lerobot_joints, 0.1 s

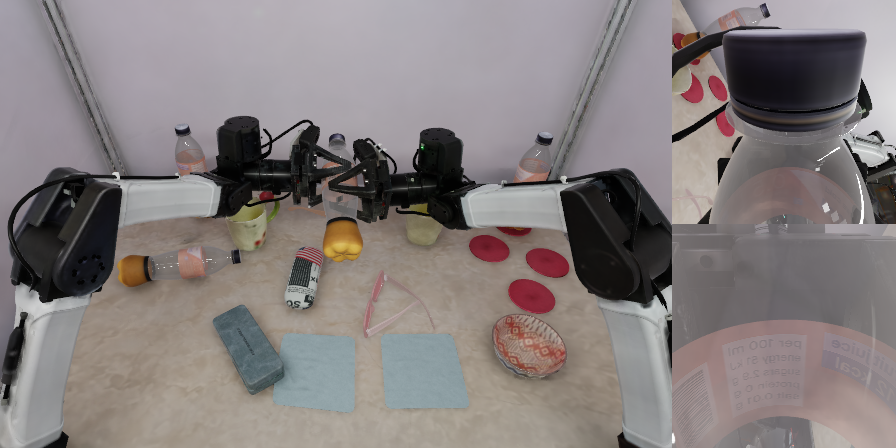R joints 30 124 90 29 -65 62, 403 6 231, -8 100 -4, 38 -1 -92, 61. L joints -29 126 97 25 60 -64, 438 -4 245, 3 -100 -4, -37 -5 93, 62. Camera -170 3 654, 76 0 -65, 0 -100 0
{"right_j1.pos": 29.8, "right_j2.pos": 124.3, "right_j3.pos": 90.3, "right_j4.pos": 28.7, "right_j5.pos": -64.9, "right_j6.pos": 62.2, "right_grip.pos": 64, "left_j1.pos": -28.7, "left_j2.pos": 126.4, "left_j3.pos": 96.8, "left_j4.pos": 25.2, "left_j5.pos": 59.5, "left_j6.pos": -63.7, "left_grip.pos": 65}

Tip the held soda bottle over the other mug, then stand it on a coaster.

{"right_j1.pos": 29.6, "right_j2.pos": 123.5, "right_j3.pos": 90.4, "right_j4.pos": 28.2, "right_j5.pos": -64.7, "right_j6.pos": 62.2, "right_grip.pos": 35, "left_j1.pos": -28.4, "left_j2.pos": 126.3, "left_j3.pos": 96.0, "left_j4.pos": 25.0, "left_j5.pos": 60.3, "left_j6.pos": -63.7, "left_grip.pos": 100}
